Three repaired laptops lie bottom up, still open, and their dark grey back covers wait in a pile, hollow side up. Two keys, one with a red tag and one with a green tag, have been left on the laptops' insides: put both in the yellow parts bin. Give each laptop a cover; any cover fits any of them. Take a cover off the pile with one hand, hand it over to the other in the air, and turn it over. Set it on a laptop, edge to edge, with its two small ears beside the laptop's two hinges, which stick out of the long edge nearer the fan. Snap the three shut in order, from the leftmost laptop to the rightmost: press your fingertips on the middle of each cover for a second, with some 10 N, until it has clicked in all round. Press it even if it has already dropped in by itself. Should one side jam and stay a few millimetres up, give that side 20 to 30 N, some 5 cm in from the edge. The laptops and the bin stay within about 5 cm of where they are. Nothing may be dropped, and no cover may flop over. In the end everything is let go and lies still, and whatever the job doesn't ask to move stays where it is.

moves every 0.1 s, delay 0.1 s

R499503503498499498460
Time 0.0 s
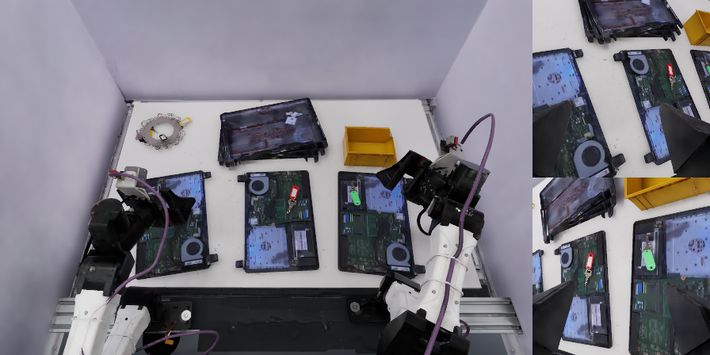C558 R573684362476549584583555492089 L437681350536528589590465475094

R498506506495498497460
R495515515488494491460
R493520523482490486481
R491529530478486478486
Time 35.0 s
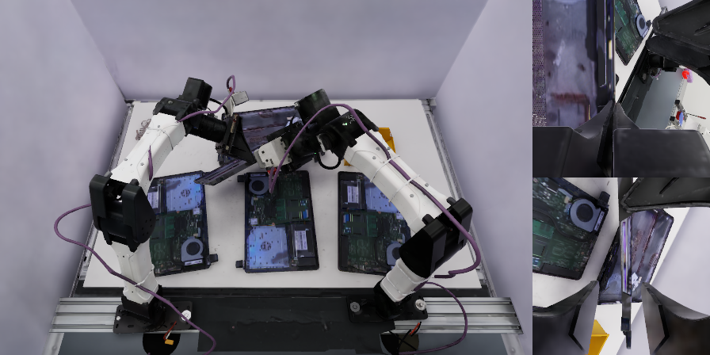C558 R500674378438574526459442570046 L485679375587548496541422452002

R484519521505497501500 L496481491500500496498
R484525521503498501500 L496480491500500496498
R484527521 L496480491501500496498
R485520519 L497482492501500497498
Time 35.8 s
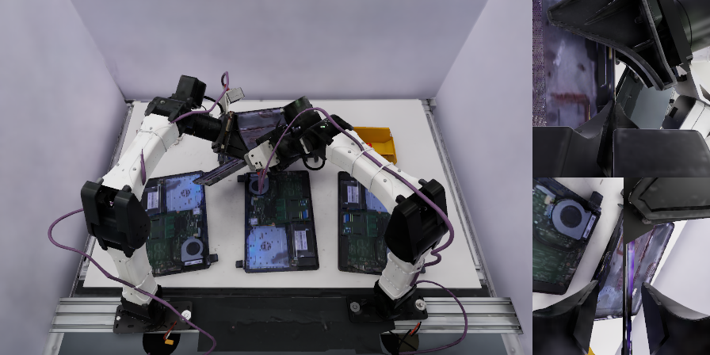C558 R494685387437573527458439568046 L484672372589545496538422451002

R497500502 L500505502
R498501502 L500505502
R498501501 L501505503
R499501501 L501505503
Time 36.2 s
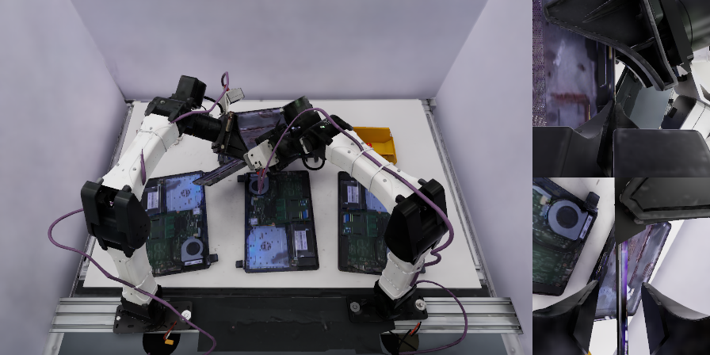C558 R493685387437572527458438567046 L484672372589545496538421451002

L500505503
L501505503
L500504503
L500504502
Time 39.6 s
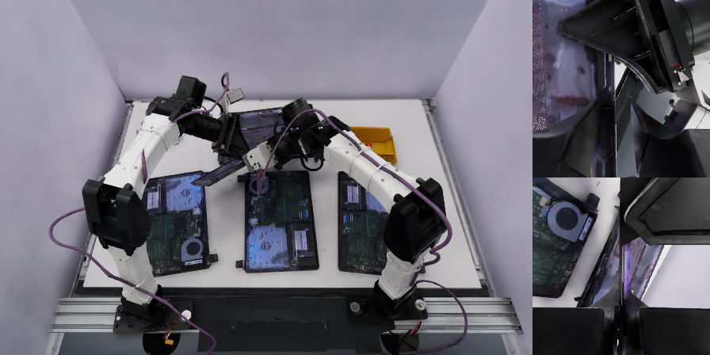C558 R492686387437573527458438566002 L484673373589545497538422451036

R502498500
R502498500
R502498501
R502498500 L495498499
R502498500 L490496499
R502499500 L480491499
R501499500 L469487499
L452485500501497502500
L441486498503496504500
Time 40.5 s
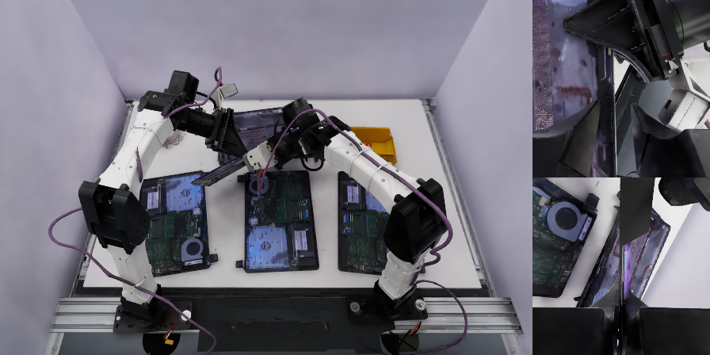C558 R492686387437572527458438566002 L474668376588547501541425448036

R499498499498502501499 L430491495510493509500
R497496497497503502499 L425494494517491514500
R492490493493507506499 L421497489522489519500
R488483490491510509499 L419496484525489523500
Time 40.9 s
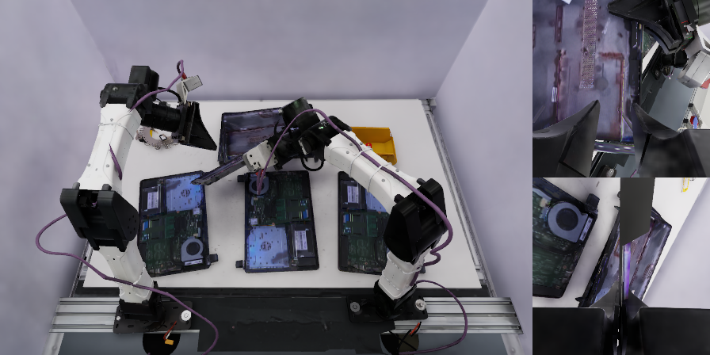C558 R492686386436572527462440570002 L452665377582554520555439443036

R480473484486515515499 L419497480524489526500
R472464480483518519499 L419502480522488528500
R466457476478521524499 L423507477518488529500
R462455474474524527499 L425510475515488530500
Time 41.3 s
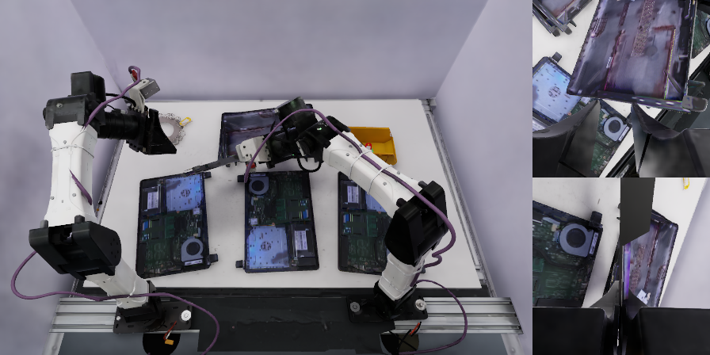C558 R487680382432568527479447582002 L430663373565563542572465440036

R459458474470525528499 L436508478512490528500
R456460475468525530499 L445506481510491525500
R454466477466524530499 L459507487507494519500
R453471479464523529499 L469509491504496514500
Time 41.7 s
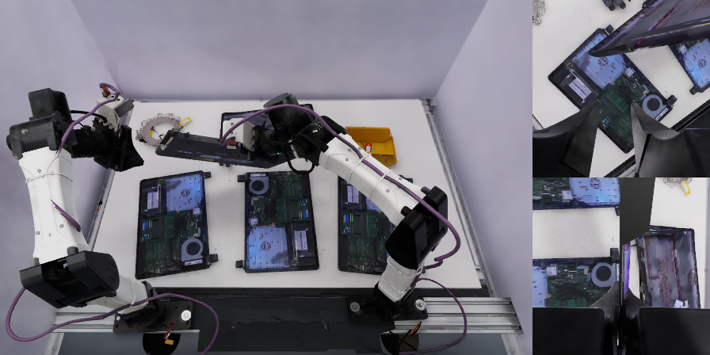C558 R476671373424559527516476596002 L413662366544570557583493445036

R451479480463521528499 L480508495502497509500
R448483482462519528499 L487508498501498506500
R445496484460517527499 L492507499500498503500
R443508486458516525499 L494506498
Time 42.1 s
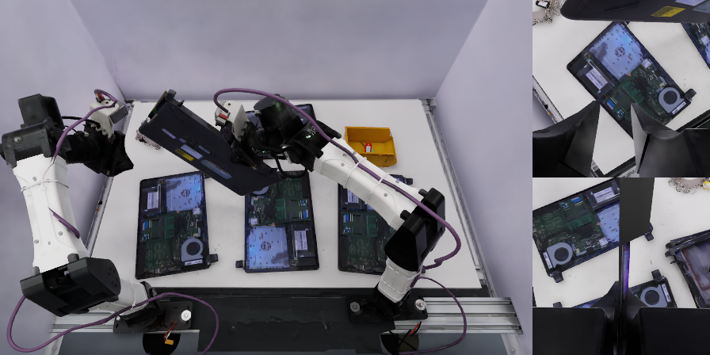C558 R467666367417549526535510593002 L410663366540571558583497445036

R441524487456515522499 L494505498
R441536487455514520499 L495505498
R441545486454514519499 L496504498
R441548486455515519499 L497502499
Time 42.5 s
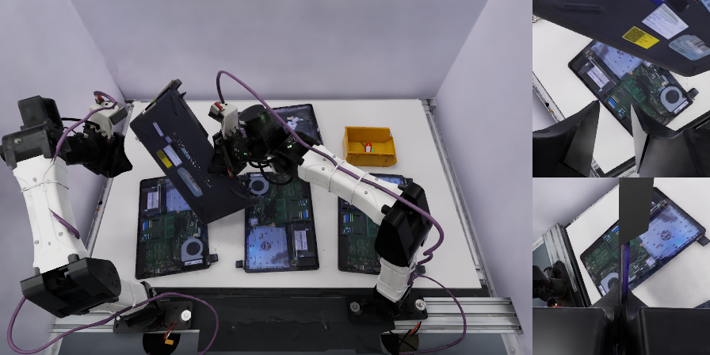C558 R453675363413544521544552573002 L409664365539571558584498446036

R442550486456516519499
R443550487457516520499
R448548489461517519499
R453545493464517518499
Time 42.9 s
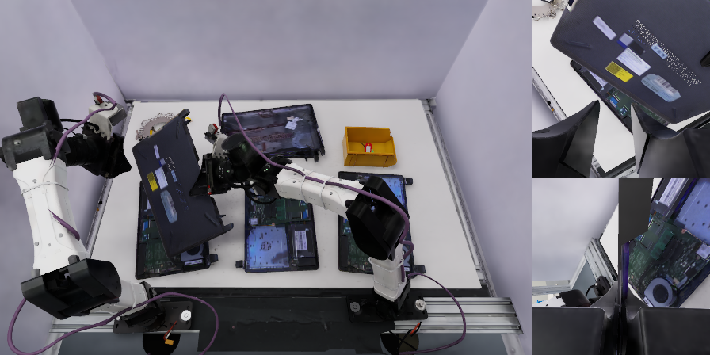C558 R440693357410541516544582536002 L408664365538571559585499447036

R463536496472515516499
R470528499479513515499
R479522501488510512499
R485521503494507510499
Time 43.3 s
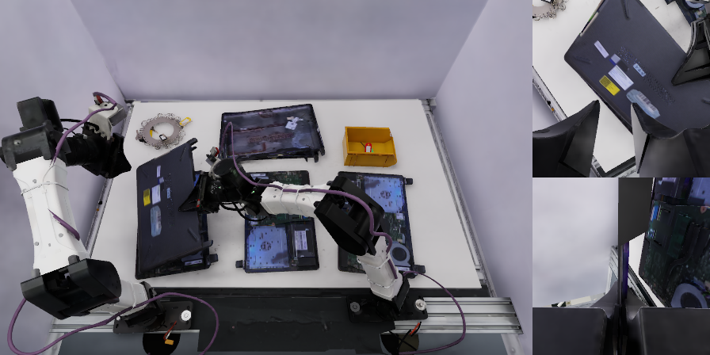C558 R432705354409537517539592508002 L408664365538571559585499447036

R489520503498505507499
R492520503500503505499
R493517502501502503499
R494513501502501503499
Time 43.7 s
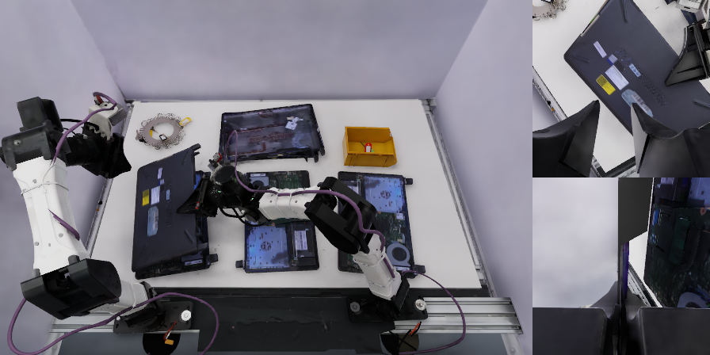C558 R431708355408533519535594504002 L408664365538571559585499447036

R494512500
R495512500
R495513500
R496515499
